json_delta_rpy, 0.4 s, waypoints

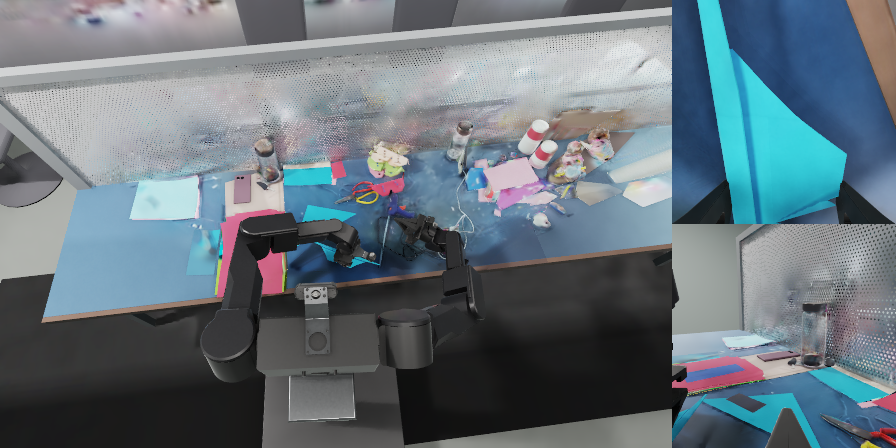R 474 -274 161, 41 88 25, 91 -42 0, 0. L 377 -87 53, -2 0 -100, -91 42 2, 53. Camera -165 -48 1314, 48 0 -88, -4 -100 -2

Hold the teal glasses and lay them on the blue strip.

{"left": {"position": {"x": 43.5, "y": -5.4, "z": 36.9}, "rotation": {"roll": -0.2, "pitch": -1.0, "yaw": 25.0}, "grip": 0.51}}
